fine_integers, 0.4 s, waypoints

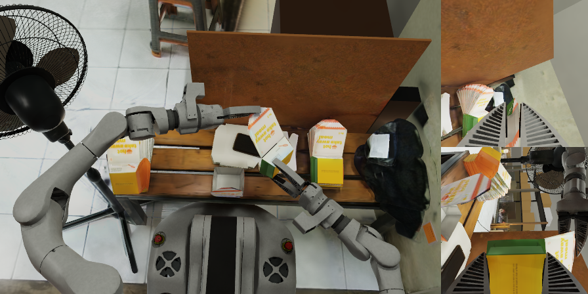R 462 -156 239, 67 74 -3, 4 0 100, 91. L 581 -77 392, 31 -91 -26, -29 -35 89, 20. Camera -17 -9 1348, 44 2 -90, 5 -100 0
46156,-15582,23880,7276,18233,17885,9078,58125,-7722,39152,18640,-683,5082,2048

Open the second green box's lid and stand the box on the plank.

46851,-13817,25575,6082,16343,19477,8817,58480,-4247,36901,16935,1378,3438,1339
